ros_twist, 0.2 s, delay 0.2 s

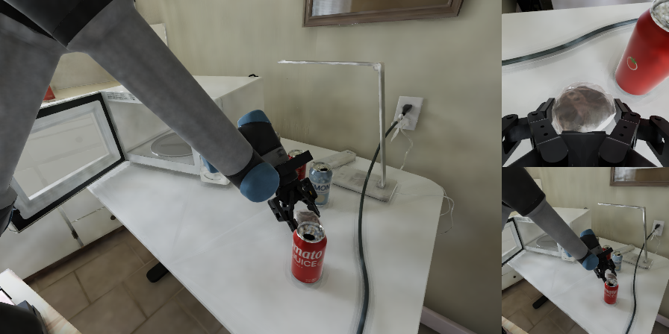R 558 -255 49, -11 -64 -76, -99 17 0, 67. Camera 153 -425 455, 66 56 -50, 62 -78 -5

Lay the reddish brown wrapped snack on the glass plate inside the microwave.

twist: {linear: {x: -0.021, y: 0.444, z: 0.075}, angular: {x: 0.02, y: -0.03, z: 1.14}}
gripper: {position: 0.027}
